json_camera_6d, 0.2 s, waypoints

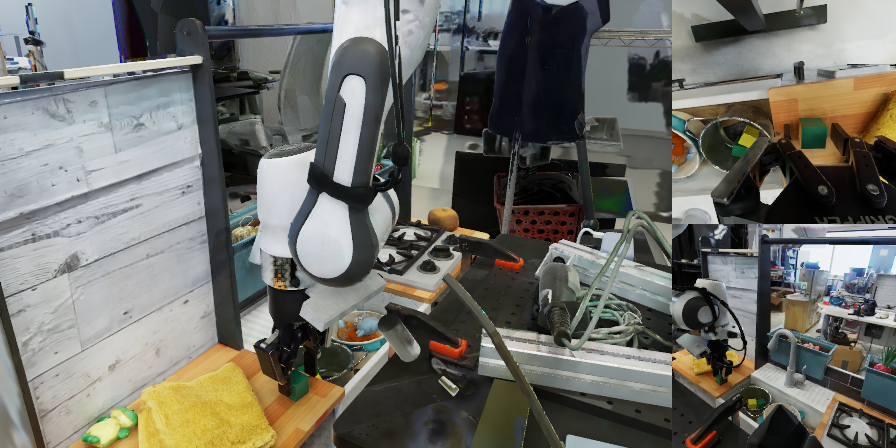R -54 228 808, 1 93 37, -62 30 -73, 54. Camera 646, 0 -93 -37
{"arm": {"position": [-0.054, 0.228, 0.808], "rotation": [0.788, 0.218, -0.575, -0.615, 0.298, -0.730], "gripper": 0.054}}

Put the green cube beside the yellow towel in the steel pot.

{"arm": {"position": [-0.063, 0.239, 0.814], "rotation": [0.788, 0.227, -0.572, -0.616, 0.284, -0.735], "gripper": 0.014}}
